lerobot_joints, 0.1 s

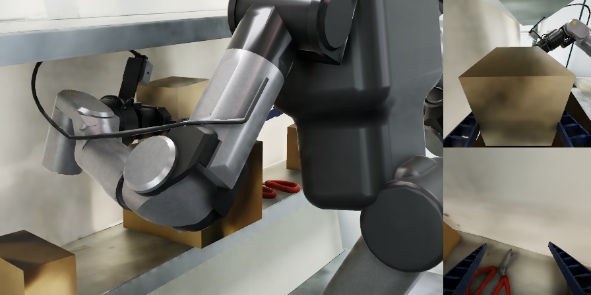R joints 17 -21 -33 -142 122 -70 69, 346 -313 150, 80 23 -55, 26 -96 -1, 101. L joints -12 40 -5 -106 -60 -67 -15, 334 58 212, 13 -99 -8, -99 -13 0, 86. Camera -487 1070 466, 55 -80 -23, -82 -57 0
{"right_j1.pos": 17.4, "right_j2.pos": -20.5, "right_j3.pos": -33.5, "right_j4.pos": -142.0, "right_j5.pos": 121.8, "right_j6.pos": -69.8, "right_j7.pos": 69.4, "right_grip.pos": 100, "left_j1.pos": -11.8, "left_j2.pos": 39.6, "left_j3.pos": -4.7, "left_j4.pos": -106.3, "left_j5.pos": -59.8, "left_j6.pos": -66.9, "left_j7.pos": -14.7, "left_grip.pos": 85}

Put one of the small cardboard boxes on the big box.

{"right_j1.pos": 17.4, "right_j2.pos": -20.5, "right_j3.pos": -33.5, "right_j4.pos": -142.0, "right_j5.pos": 121.8, "right_j6.pos": -69.8, "right_j7.pos": 69.4, "right_grip.pos": 100, "left_j1.pos": -12.7, "left_j2.pos": 39.6, "left_j3.pos": -5.2, "left_j4.pos": -105.9, "left_j5.pos": -60.0, "left_j6.pos": -67.2, "left_j7.pos": -14.7, "left_grip.pos": 81}
